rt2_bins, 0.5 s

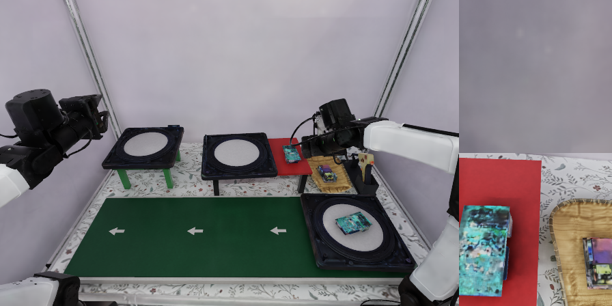R 438 -268 196, 70 6 -71, 10 -99 1, 79. L 359 354 404, 100 -7 -2, 2 0 100, 41. Camera -200 -4 667, 80 3 -60, 2 -100 -2

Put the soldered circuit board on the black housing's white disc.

0 128 151 121 128 128 128 26 128 128 128 128 128 128 136
